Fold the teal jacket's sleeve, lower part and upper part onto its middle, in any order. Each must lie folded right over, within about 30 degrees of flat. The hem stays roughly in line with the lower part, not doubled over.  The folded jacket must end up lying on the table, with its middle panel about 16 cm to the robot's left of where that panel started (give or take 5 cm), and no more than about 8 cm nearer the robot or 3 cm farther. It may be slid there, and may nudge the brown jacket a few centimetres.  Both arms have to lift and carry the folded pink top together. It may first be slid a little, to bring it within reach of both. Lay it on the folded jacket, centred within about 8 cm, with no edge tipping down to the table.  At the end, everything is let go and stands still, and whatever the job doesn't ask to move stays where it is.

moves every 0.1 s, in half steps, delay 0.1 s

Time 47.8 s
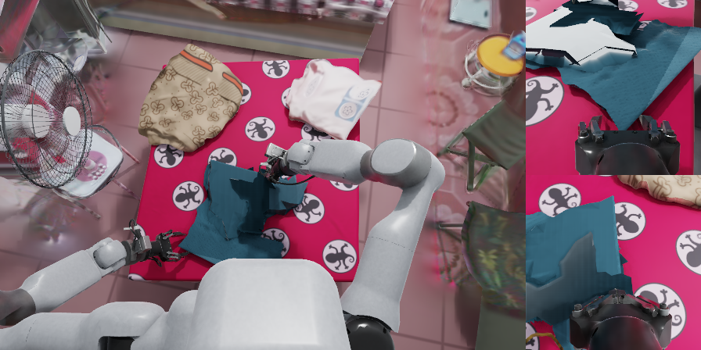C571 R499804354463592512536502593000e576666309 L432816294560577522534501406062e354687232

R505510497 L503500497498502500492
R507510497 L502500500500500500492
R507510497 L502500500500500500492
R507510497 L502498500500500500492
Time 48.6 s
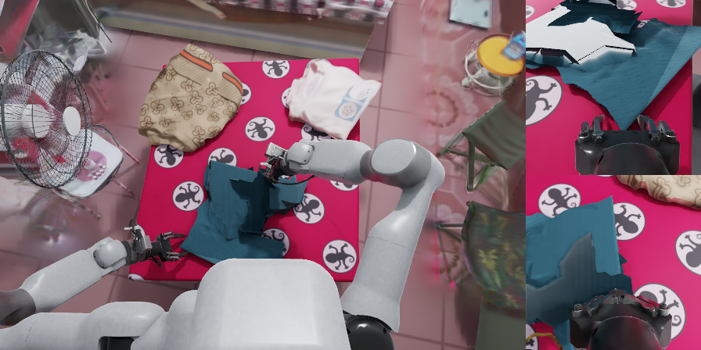C571 R499804354464592512536502593000e576666309 L432816293560577521533500406056e354687232

R505510495
R505510495
R505510495
R505510495
R505510495
R505510495
R505510495 L500492498495500495500
R505510495 L499488496488500489500
R505510495 L495484503484498488500
R505510495 L494482507482496488500
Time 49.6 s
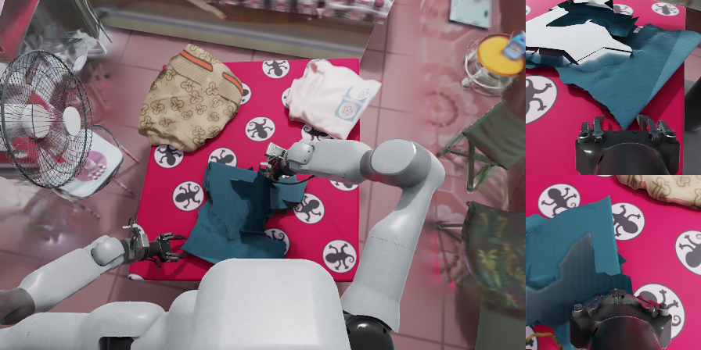C571 R499804354464592512536502593000e576666309 L433814291565575514533489406054e354687233

R505510495 L494478509481496485506
R505510495 L494478509481494485500
R505510495 L495476513479490485500
R506510493 L497474514477490483506
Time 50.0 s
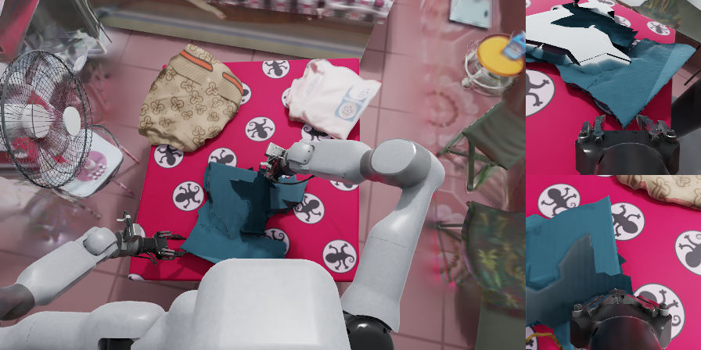C571 R499804354464592512536502593000e576666309 L433809290573568505534470411052e354689233

R506510493 L496472518477488483500
R505510495 L498472520475486484500
R506510493 L497472522475484484500
R506510493 L499474524475482484506
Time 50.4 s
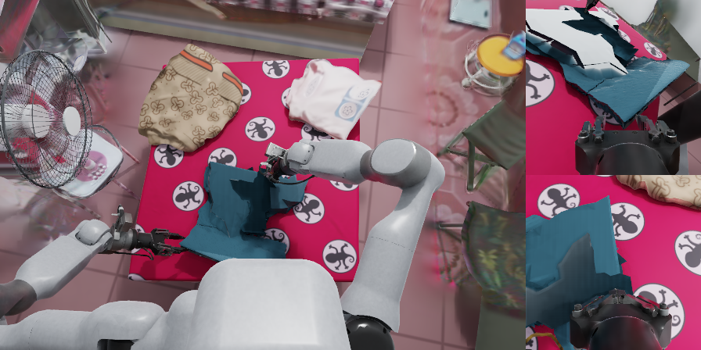C571 R499804355464592512536502593000e576666309 L433803292581558499536449422051e355691235

R506510493 L499476524476480487500
R506510493 L500474527476478489500
R506508493 L502476527475478490500
R505508495 L502476527475476490506
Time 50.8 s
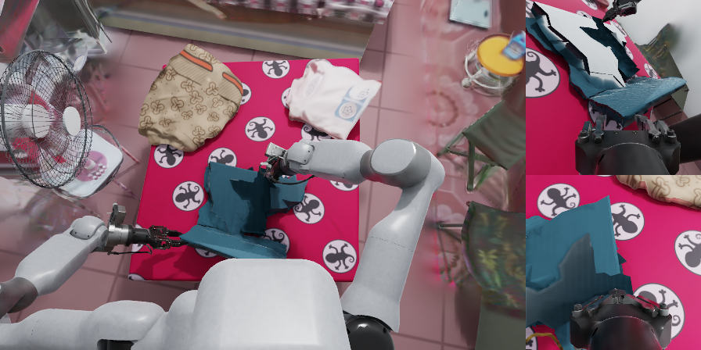C571 R499804354464592512536502593000e576666309 L434797296586551502542431440049e355692235

R505508495 L504478529475474490500
R503508495 L504480528477474493500
R503508495 L504482528478474497500
R503506495 L504484528476474499500
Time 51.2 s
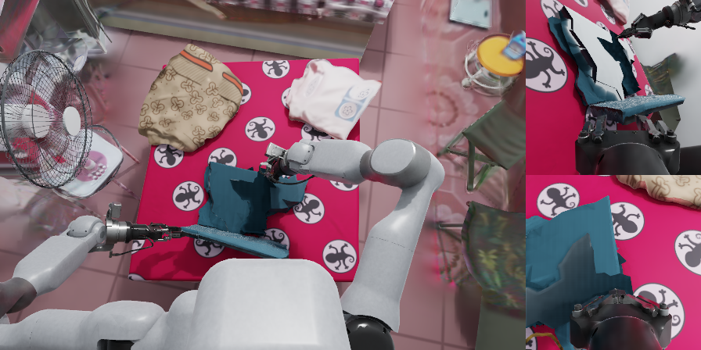C571 R499804355464592512536502593000e575666309 L435792301588547510547420463048e355691235

R503506495 L504486528477474501500
R504506493 L506488528477474501506
R504506493 L507490526477474503500
R503506495 L507492526478474505500
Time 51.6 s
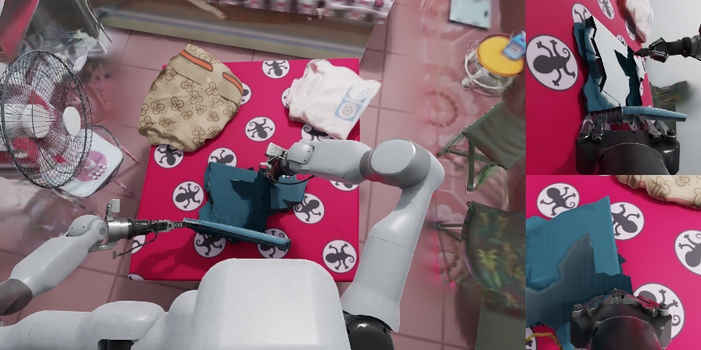C571 R499804355464592512536502593000e575666309 L437790308584551519553416488046e354688234

R503506495 L508494526480474508500
R503506495 L508496526479474510506
R503506495 L509498525479476512500
R503506495 L511500525480476514500
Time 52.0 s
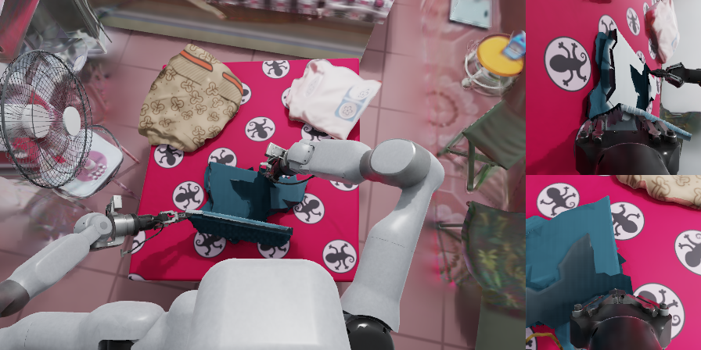C571 R499804355464592512536502593000e575666309 L438790315575561527560421513045e354685233

R503506495 L510502527482476517500
R503506495 L511504525482478517506
R503506495 L511506525482480518500
R503506495 L512508527481480520500
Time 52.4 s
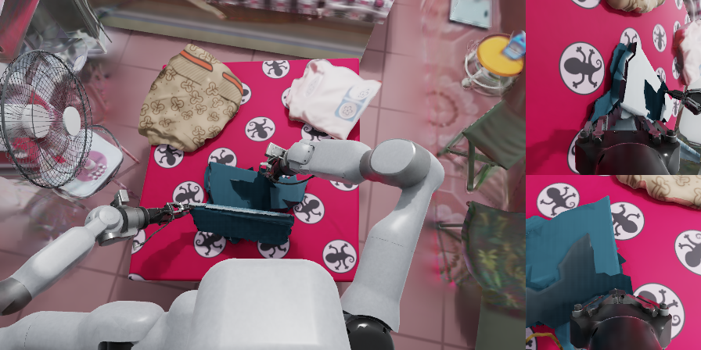C571 R499804355464592512536502593000e575666309 L439791321560574530565433535043e354687235

R503506495 L513510525483480521500
R503506495 L513512525485482523506
R503506495 L514514521484486525500
R503506495 L514516521484486525500e527582543
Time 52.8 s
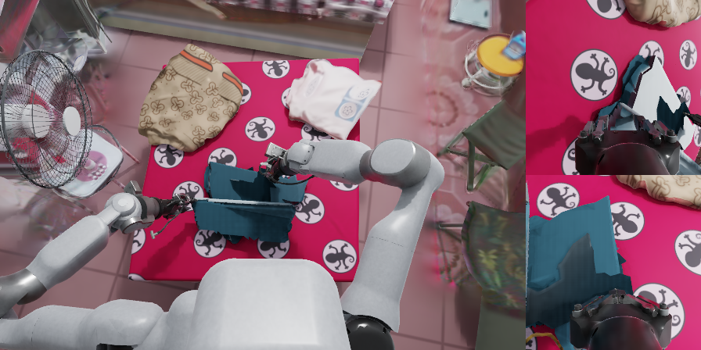C571 R499804355464592512536502593000e575666309 L440795326540588527570452553041e357698241

R503506495 L514518520484488525500e536590549
R503506495 L514522520484488525506
R503506495 L512524519484490527540
R505506495 L511526517483492529540
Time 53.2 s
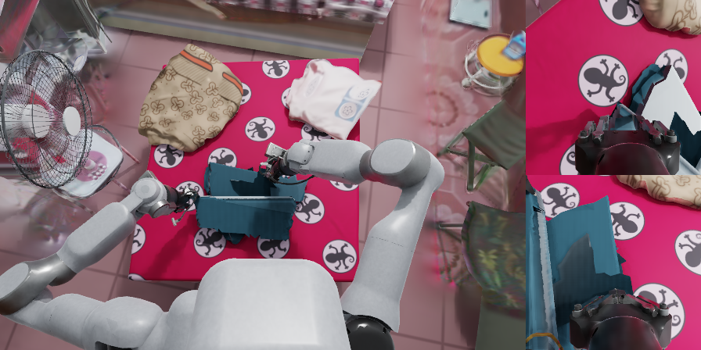C571 R499804354464592512536502593000e575666309 L441799329518597518573474564051e364712251

R505506495 L505510513490496516537
R503506495 L502492509497500503519
R503506495 L491484502500500502508
R505506495 L494478501
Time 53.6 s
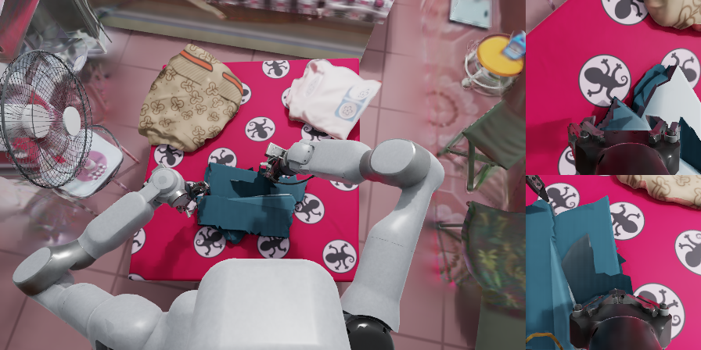C571 R499804354464592512536502593000e575666309 L443799331511598514573482566088e368717259

R505506495 L494450501e486468507
R503506495 L495424503e483460513
R503506495 L494446507
R505506495 L497482505
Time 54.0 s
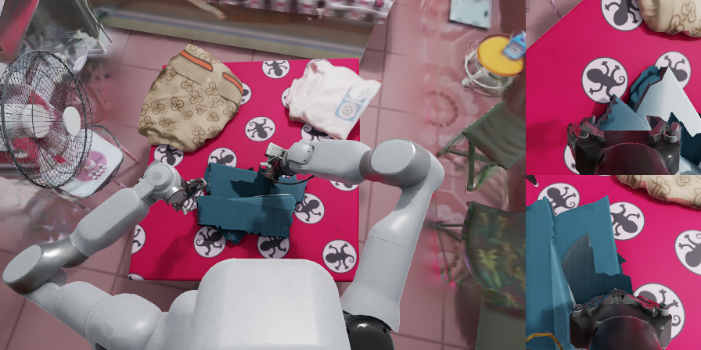C571 R499804354464592512536502593000e575666309 L442788331511598515573482565088e367713260

R505506495 L496502501
R503506495 L496502501
R503506495 L496502499
R505506495 L496502499
R505506495
R503506495
R503506495
R505506495
R505506495
R503506495
R503506495
R509478504502506498500 L513500517506508499492
R516450512505510497500 L527498535511516498492
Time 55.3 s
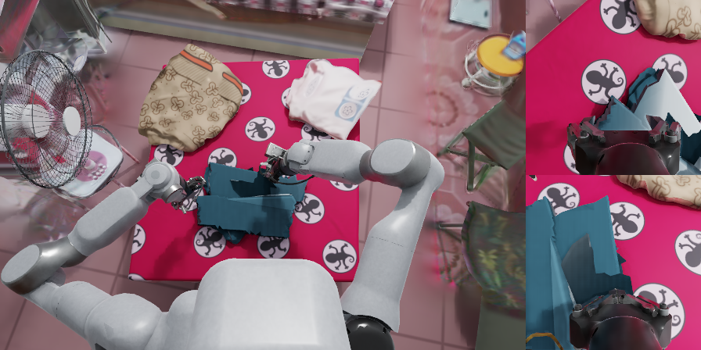C571 R500804354465593513537501593000e576664309 L442788332511598516575482564086e367712260

R516430522506512499500 L536496541513520497494
R504450519504508501500 L523496526509512498500
R504454517504508501500 L523498526509512498490
R511440525506510499500 L531496537513518499491e507494522
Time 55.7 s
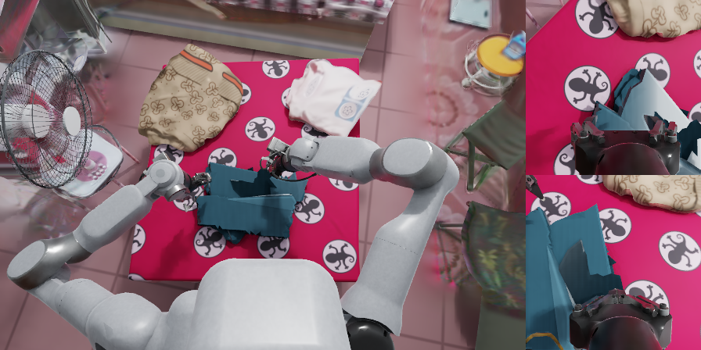C571 R503794357467593517544499590000e580658306 L448788338515597521581476553077e369713263

R511430533508512500500 L535496538511518496494e508492526
R519450545512516503500 L536494543513520497490
R531468556514520503500 L536496549515522497491
R530480550512520503500 L534496540513520499494
